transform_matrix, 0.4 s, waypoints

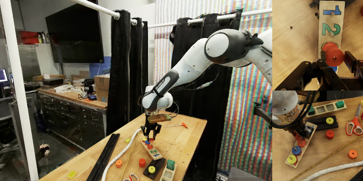R 617 -97 88, -7 10 -99, 41 91 7, 35. Camera 138 476 597, 70 -67 -24, -69 -72 -3
matrix: -0.910 0.408 -0.068 0.617 0.400 0.911 0.103 -0.097 0.104 0.066 -0.992 0.088; gripper: 0.035

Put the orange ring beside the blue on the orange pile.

matrix: -0.918 0.395 -0.029 0.649 0.394 0.918 0.033 0.052 0.039 0.019 -0.999 0.101; gripper: 0.000
